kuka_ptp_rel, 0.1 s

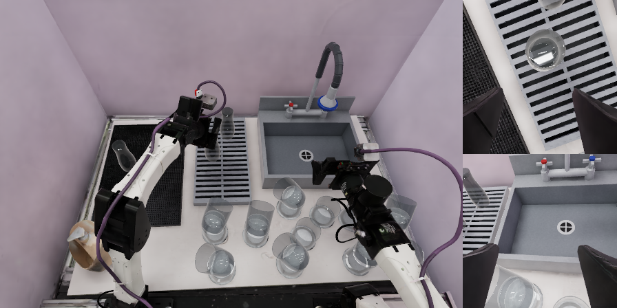R joints 9 53 42 4 2 9, 345 -246 273, 98 13 -13, 11 -98 -15, 85. L joints -20 113 106 -37 0 0, 495 130 197, 68 -24 -70, -33 -94 0, 72. Camera -85 46 934, 57 -1 -82, 0 -100 1

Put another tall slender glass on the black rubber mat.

L: PTP_REL {A1 -0.04, A2 1.34, A3 0.85, A4 0.55, A5 -0.02, A6 -0.02}
L: GRIP(71.6)
